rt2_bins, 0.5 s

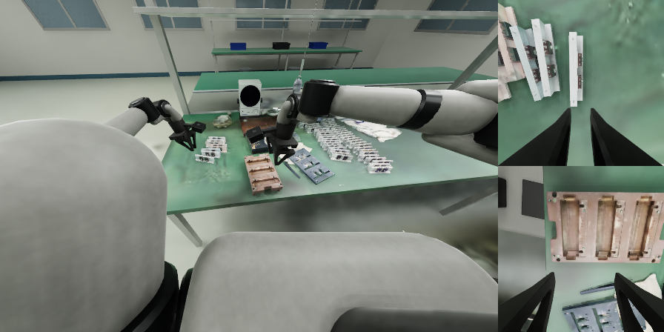R 426 -32 147, -2 14 -99, 98 21 1, 59. L 561 312 80, -7 -26 -96, -97 22 2, 19. Base. Camera 62 59 475, 70 0 -72, 0 -100 0

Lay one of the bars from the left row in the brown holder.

0 128 128 128 128 128 128 84 130 130 113 130 126 130 200 128 128 128
